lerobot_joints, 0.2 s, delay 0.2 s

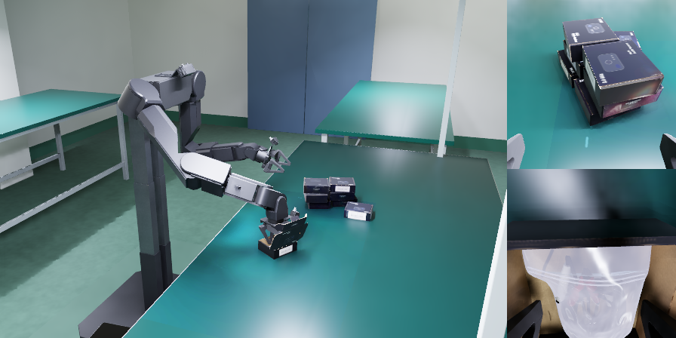R joints -54 20 54 -35 -31 44 64, 561 -247 26, 6 -5 -100, 84 -54 7, 72. L joints -4 -6 0 106 6 1 -32, 446 234 143, 94 0 -35, 0 -100 0, 99. Camera 998 -1660 851, -33 88 -34, 94 35 0
{"right_j1.pos": -53.8, "right_j2.pos": 19.9, "right_j3.pos": 53.5, "right_j4.pos": -34.7, "right_j5.pos": -30.6, "right_j6.pos": 43.8, "right_j7.pos": 63.6, "right_grip.pos": 72, "left_j1.pos": -3.6, "left_j2.pos": -5.9, "left_j3.pos": 0.4, "left_j4.pos": 105.5, "left_j5.pos": 6.0, "left_j6.pos": 1.1, "left_j7.pos": -32.2, "left_grip.pos": 99}

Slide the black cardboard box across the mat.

{"right_j1.pos": -52.7, "right_j2.pos": 21.1, "right_j3.pos": 52.8, "right_j4.pos": -38.6, "right_j5.pos": -31.9, "right_j6.pos": 42.9, "right_j7.pos": 66.1, "right_grip.pos": 76, "left_j1.pos": -3.6, "left_j2.pos": -5.9, "left_j3.pos": 0.4, "left_j4.pos": 105.5, "left_j5.pos": 6.0, "left_j6.pos": 1.1, "left_j7.pos": -32.2, "left_grip.pos": 99}
